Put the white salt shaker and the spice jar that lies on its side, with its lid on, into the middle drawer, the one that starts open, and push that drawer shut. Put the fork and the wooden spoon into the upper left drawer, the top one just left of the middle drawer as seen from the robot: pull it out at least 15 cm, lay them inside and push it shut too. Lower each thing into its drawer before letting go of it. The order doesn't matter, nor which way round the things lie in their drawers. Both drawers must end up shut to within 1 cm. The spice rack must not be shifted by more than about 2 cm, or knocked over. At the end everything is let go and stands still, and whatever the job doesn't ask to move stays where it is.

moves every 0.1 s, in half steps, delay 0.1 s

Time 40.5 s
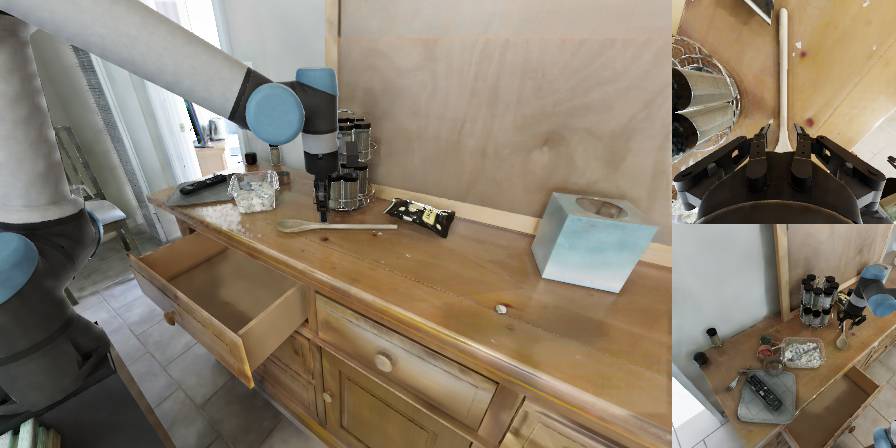C529 R493575398500600509498509400036

R500534500
R499518498
R499510498
hold
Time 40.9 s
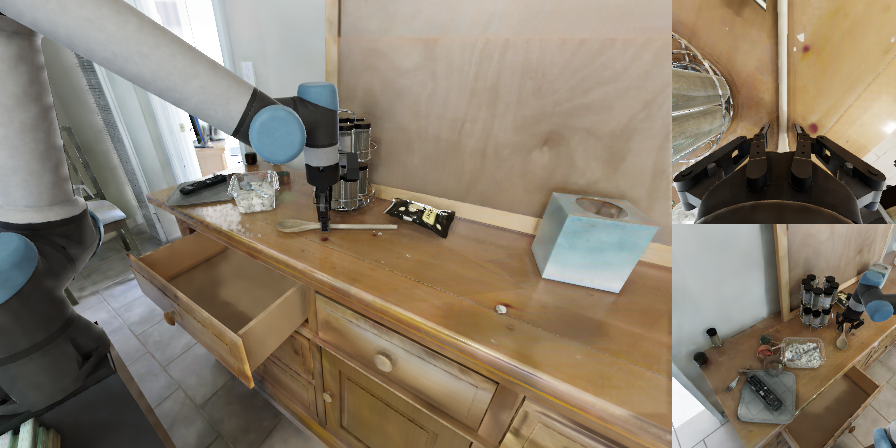C529 R493580399500599510498510401036

hold
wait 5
R502500499500500500464
R502500499500500500464
R500500500500500500466
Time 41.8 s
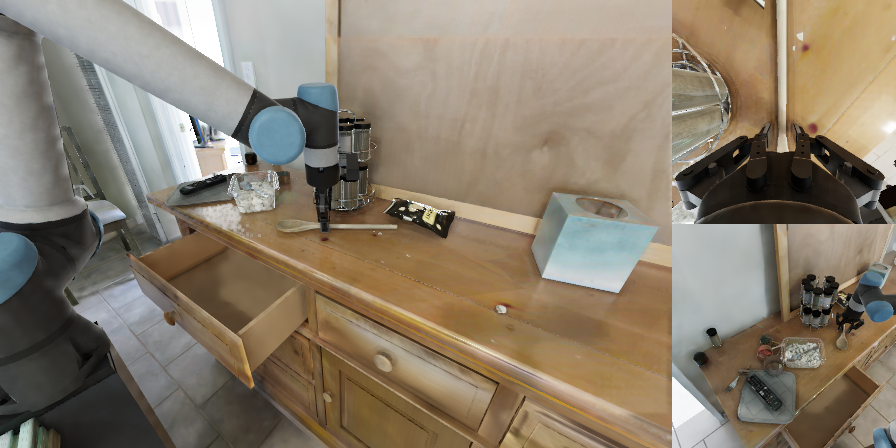C529 R493581398500599510498510401026

R500498500500500500482
R500498500500500500487
R500498500500500500487
R500498500500500500487
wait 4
R491496487
R482494474
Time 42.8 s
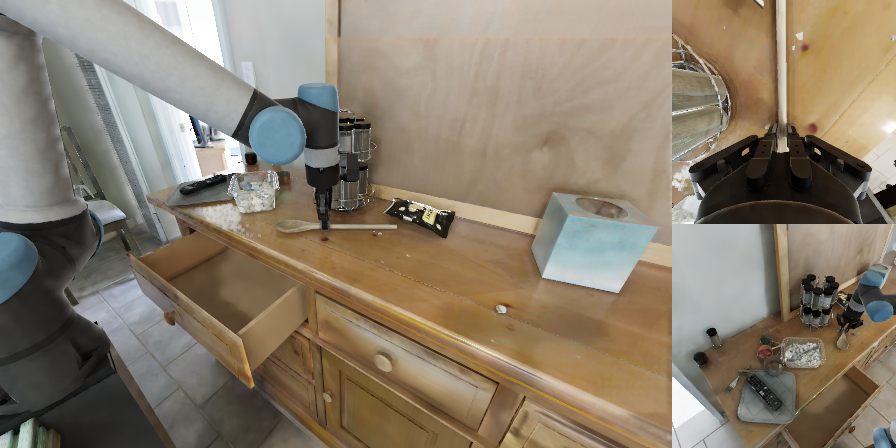C529 R492581398500599510498510401013

R480474474
R488456484
R474434482500504500490
R459424476500508500490
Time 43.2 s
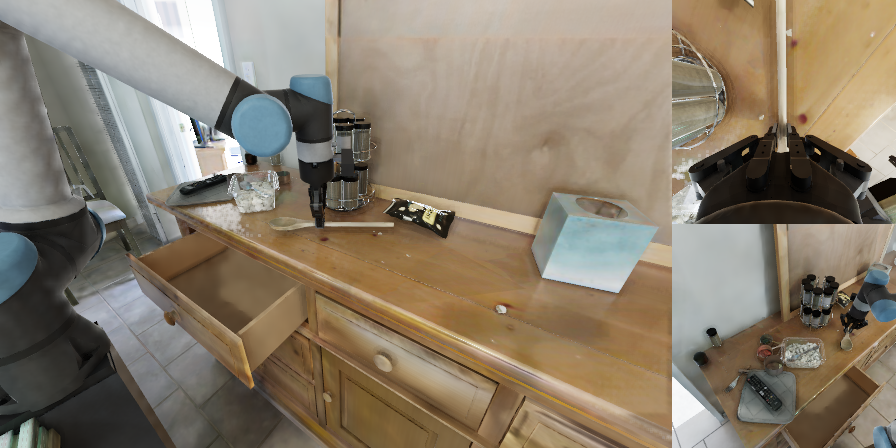C529 R489576394500600510498510401013

R420442459502518499490
R393468445502524499490
R364492443502530499490
R358498450500530500490
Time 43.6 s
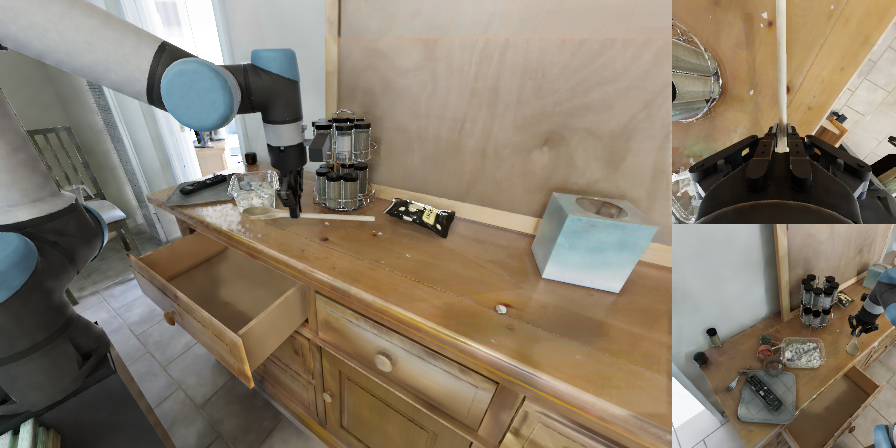C529 R474567386501599511486511402013

R350510466500530500490
R348516478500530500490
R347528496502532499490
R348534507502532499490
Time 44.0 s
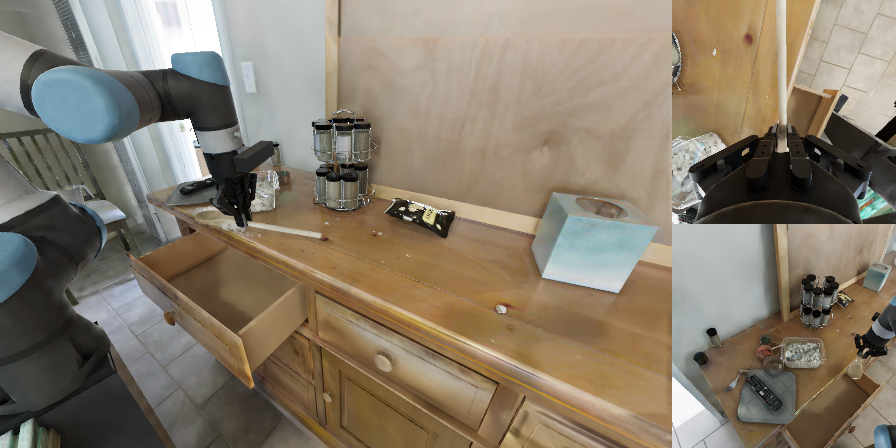C529 R446569381503599511468511406013

R360554517502530499490
R371568522500530500490
R398588523502528501490
R417596522502528501490
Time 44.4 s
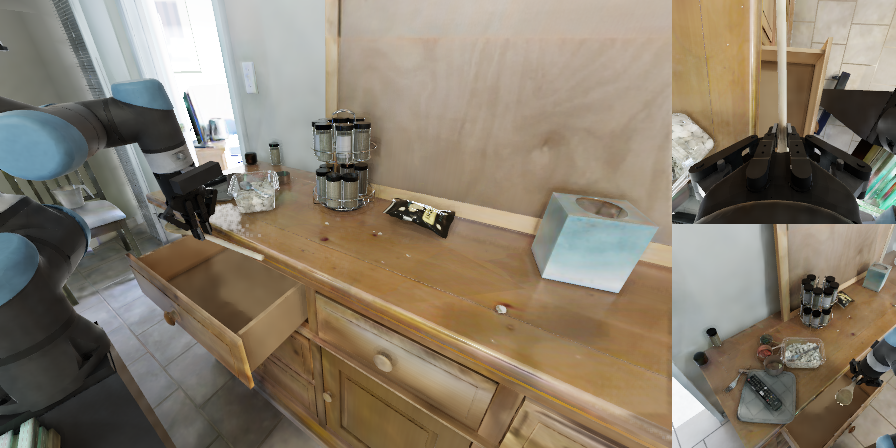C529 R421579384505599511450512415013

R445610520502526499490
R459616520500524500490
R477614516502518501490
R485606517502514499490
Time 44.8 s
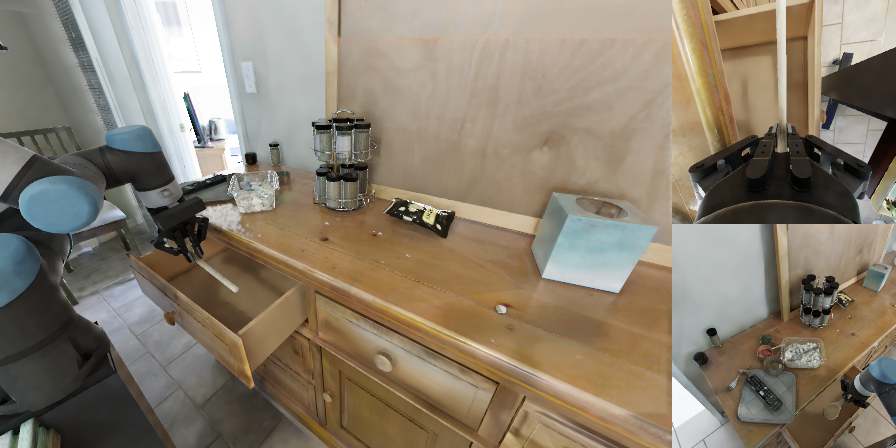C529 R411598387508599512436514424013

R496598515505508497490
R500592515505504495490
R508588517
R512584522502500499490
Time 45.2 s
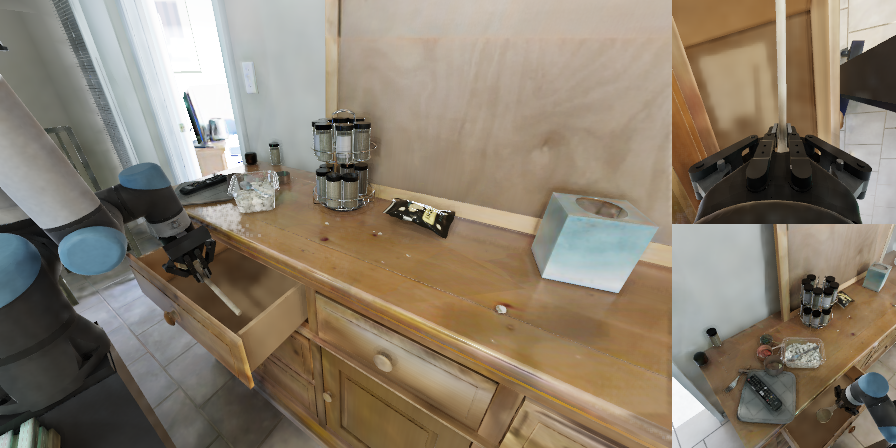C529 R411616391510598515433518428013

R517580528
R519576530
R514566525
R510558517
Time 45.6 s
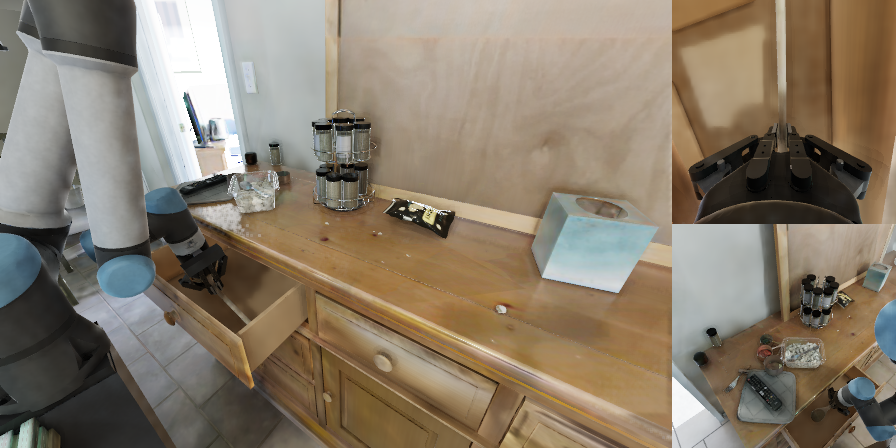C529 R414631396511598515433518428013

R506548510
R504544507
R503526505
R501512502
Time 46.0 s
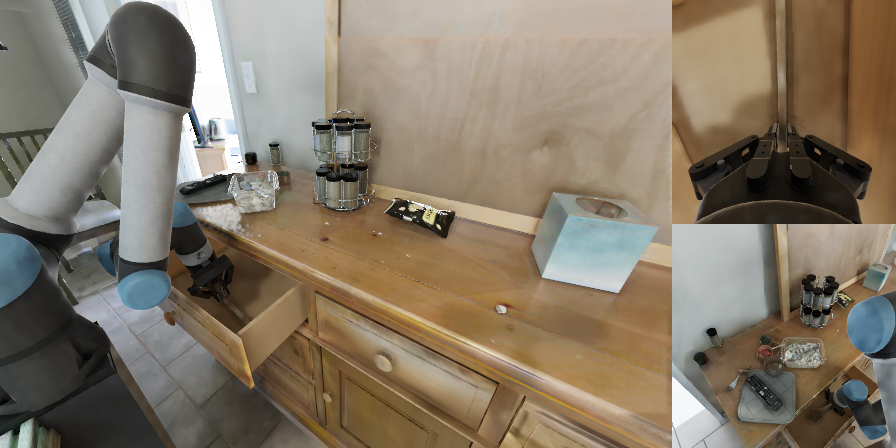C529 R416639397510598515433518428013

R500500500500500500515
R500500500500500500515
R500500500501500498515
R499500502501500498506
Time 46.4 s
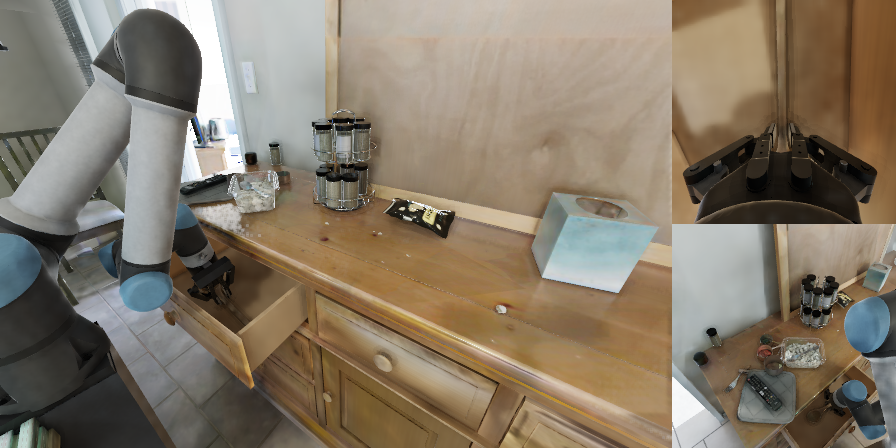C529 R416640398510598515433518428025

hold
hold
hold
hold
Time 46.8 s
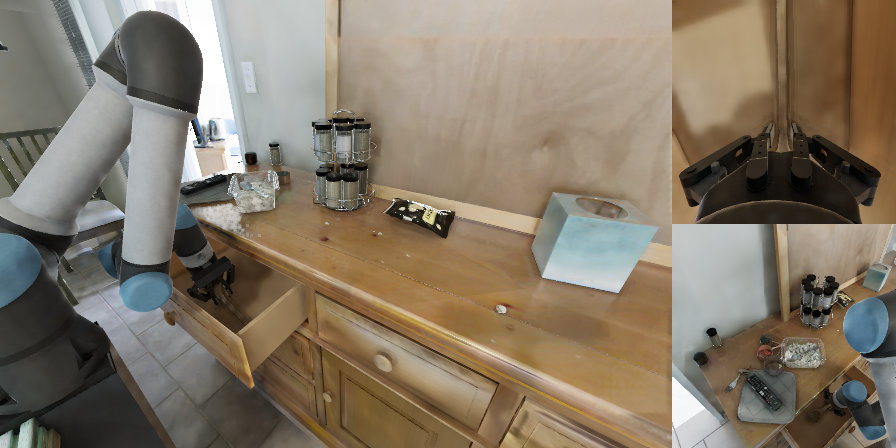C529 R416640398511598515433519428028

R499480498
R496462493
R490436485
R484424477
R480416469
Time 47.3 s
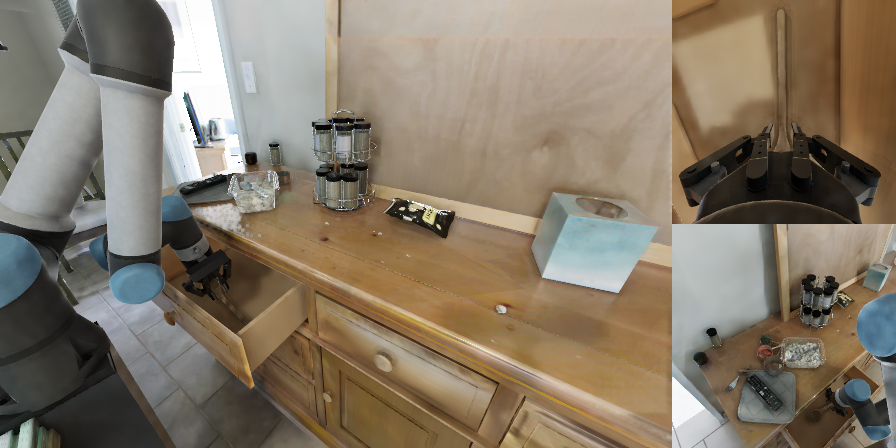C529 R414632396511598515433519428028

R480418467
R481408472497500503500
R484398477495500505500
R482376489493496504500
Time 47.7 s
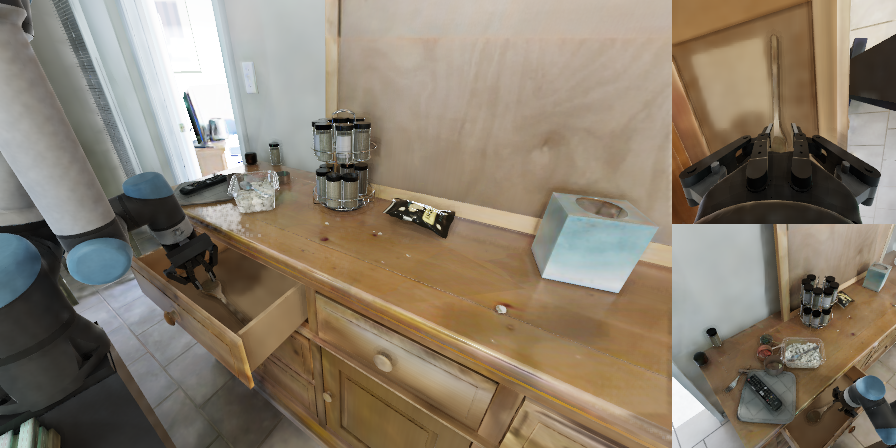C529 R410616390509599514433517428028

R480366496493494502500
R476352518496490501500
R472350532496488501500
R466360563496484501500
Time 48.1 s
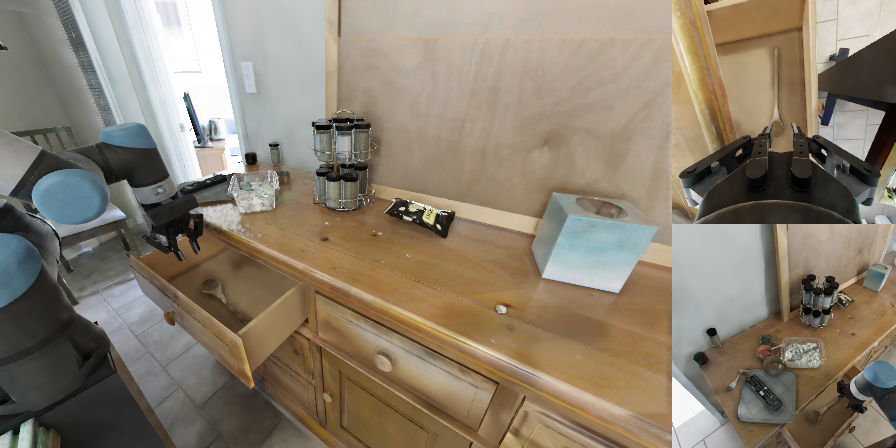C529 R406592391507599510436512424028

R462372585496482501500
R460398613496482501500
R460414628496484501500
R460440641496484501500
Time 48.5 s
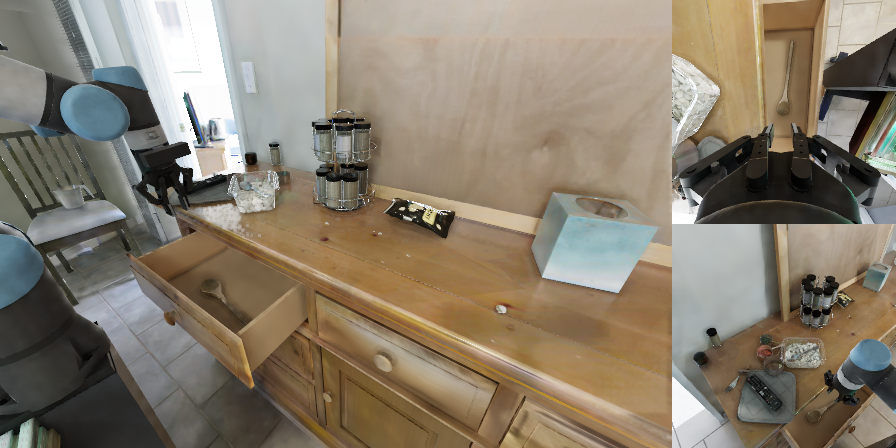C529 R399570407505600508444509417028

R461452645496486501500
R468468651496486501500
R473472654495486503500
R483482657495484503500
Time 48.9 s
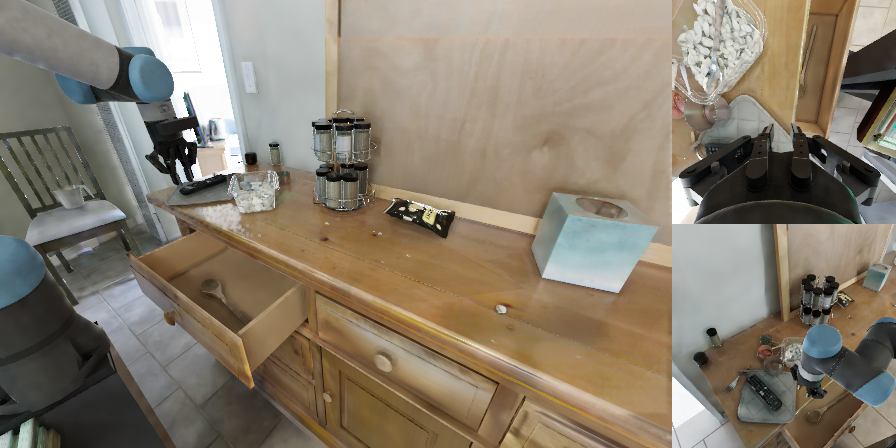C529 R393561434504600506452507412028

R489486657495484503500
R497494659496484501500
R503498659496486501500
R511506659495486503500
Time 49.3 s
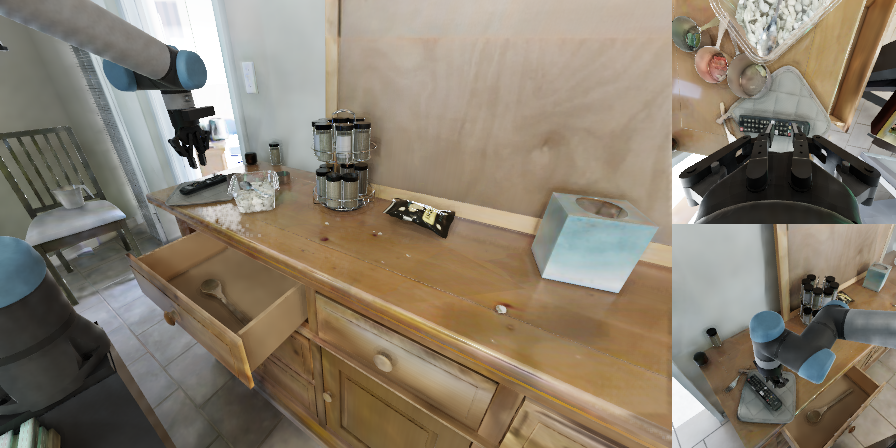C529 R391558463502600503461504408028

R518510659495486503500
R520522643495486503500
R519532626496488501500
R511544578498492501500
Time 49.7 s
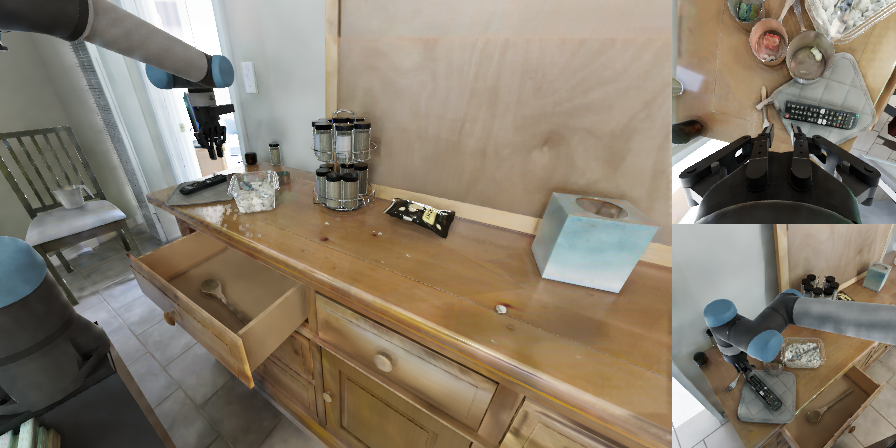C529 R394560491501600501469501405028

R505548543
R501534513
R500518506
R499504502
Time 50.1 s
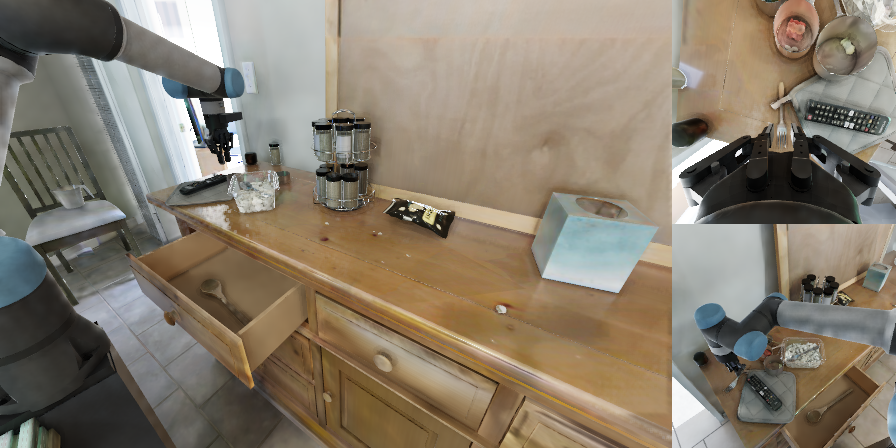C529 R396566499500600500472500404028

hold
hold
R498504499
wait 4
R501520502
R501540502
R502560501500498500500
R502566499
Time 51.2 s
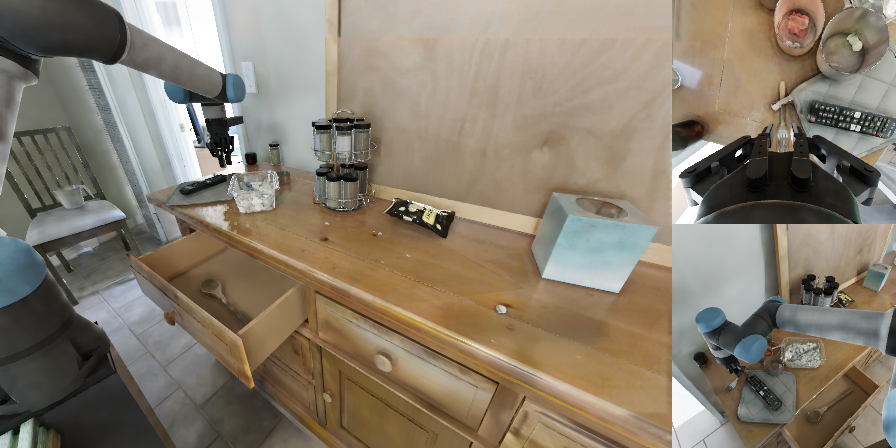C529 R396571500500600500472500404028

R502556499
R502542501
R502522499
R502512499
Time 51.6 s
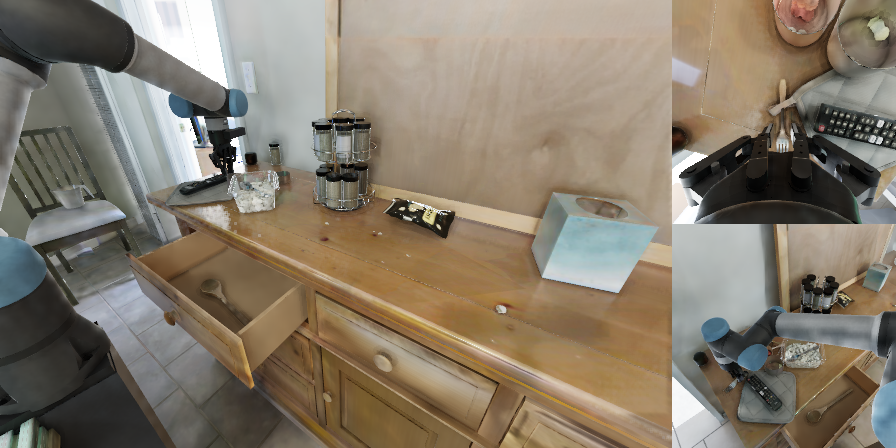C529 R396580500500600500473500404028

R501504496
R502502499
hold
hold
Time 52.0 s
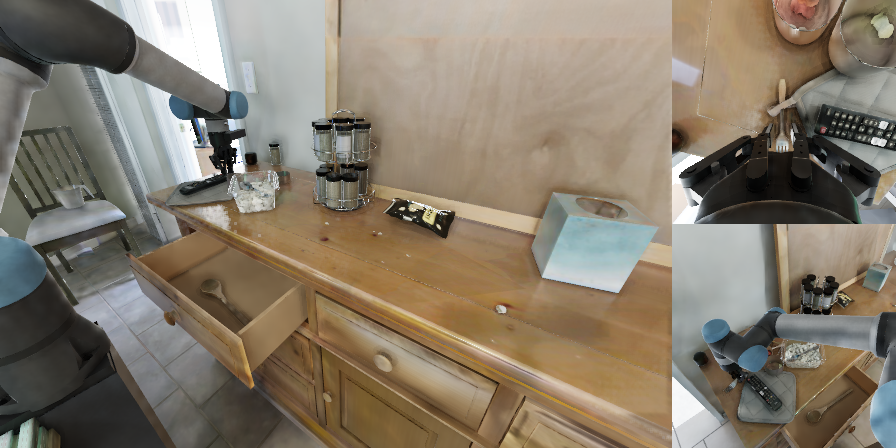C529 R396581500500600500473500404028

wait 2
R501500498500500500472
R501500498500500500472
R500500500500500500475
R500498500500500500484
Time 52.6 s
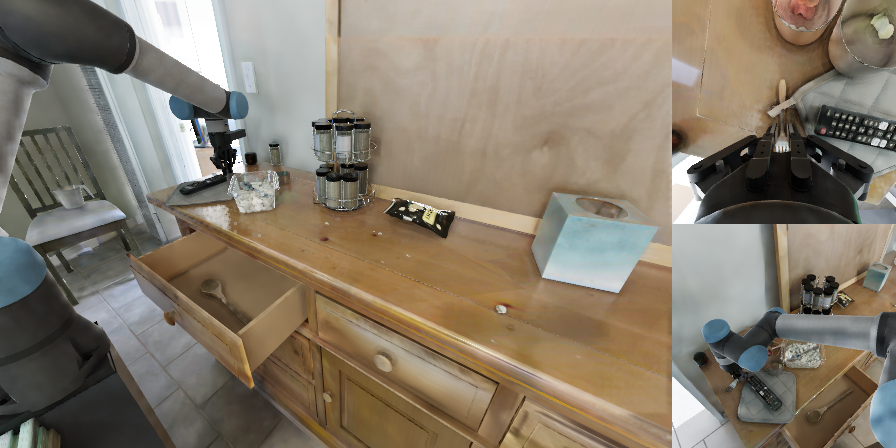C529 R396581500500600500473500404016

R500498500500500500484
R500498500500500500484
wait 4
R482498505
R464498511
R441498517
R432498520
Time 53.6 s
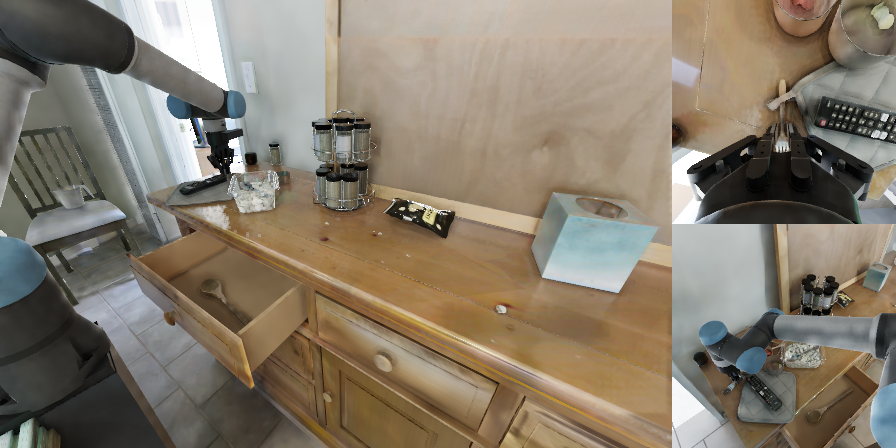C529 R392580501500600500472500404016

R446484516
R466470509
R484442483500502500490
R488420463500506500490
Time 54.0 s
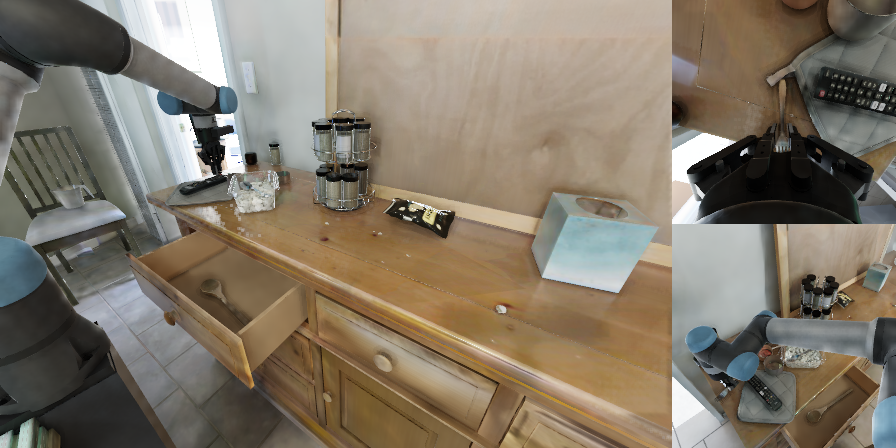C529 R384577502500600500472500404016

R487426415502514499490
R486448382505518497490
R484468352505522497490
R484472350505524497490
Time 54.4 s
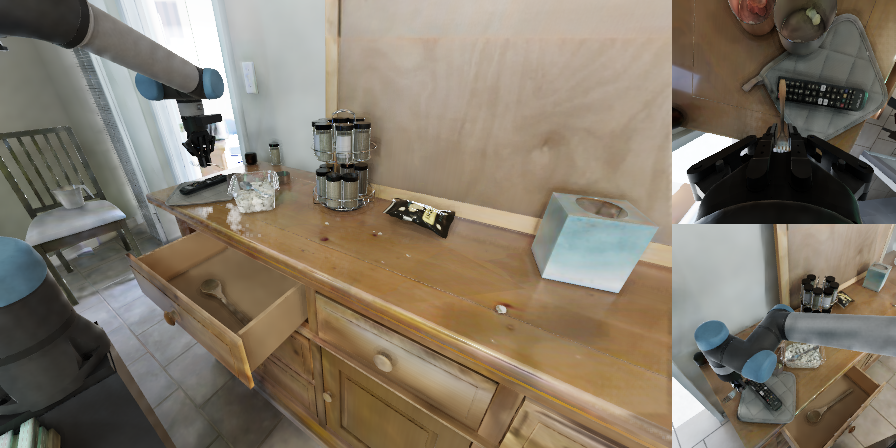C529 R381566486501600501464501407016

R484482344505526497490
R486488344507526498490
R486498344507526498490
R485506346507526498490
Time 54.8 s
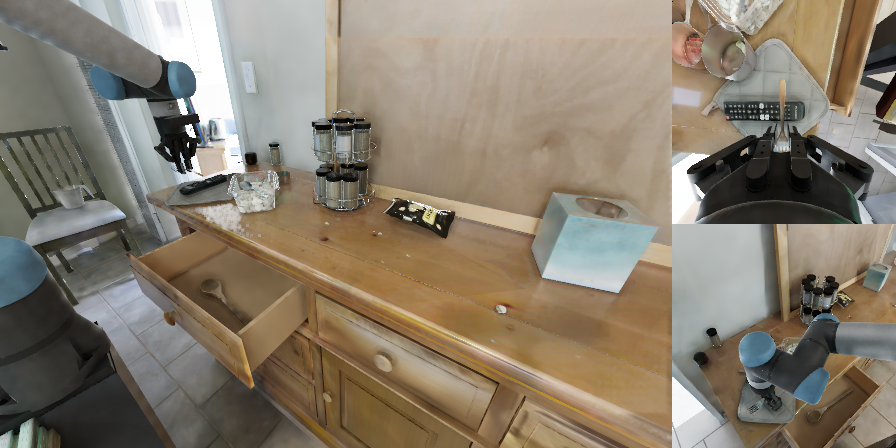C529 R378563457502600504450504414016

R485526346505526497490
R486538351505526497490
R488566366505526497490
R492582379507528498490
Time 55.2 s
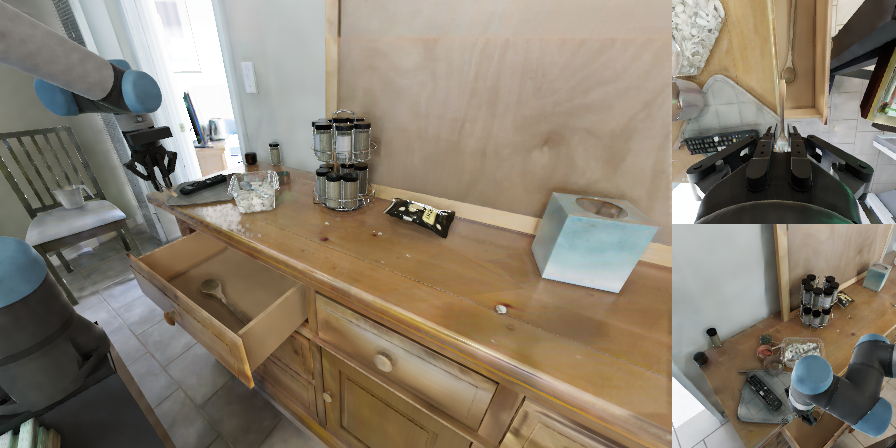C529 R375568429504600506436508424016

R498602412507526498490
R502608434506524500490
R504618464506522500490
R507624477504522499490
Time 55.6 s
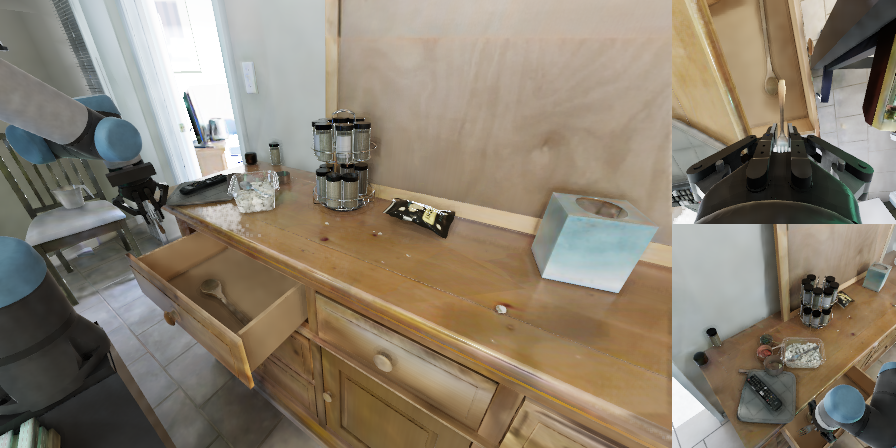C529 R375587414506599509425511435016

R508620494505518497490
R511612499505514497490
R511600505507508498490
R510594507505504497490
